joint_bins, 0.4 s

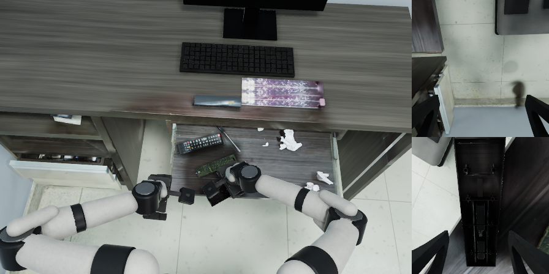R joints -51 34 -76 -99 -26 27 -67, 410 -56 46, -1 0 -100, 84 54 -1, 62. L joints -54 72 -75 -142 -8 57 -58, 303 171 156, 0 -1 -100, -100 3 0, 89. Camera -38 22 1282, 46 2 -89, 6 -100 1

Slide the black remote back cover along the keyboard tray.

132 125 128 134 125 126 131 181 128 128 128 128 128 128 128 252
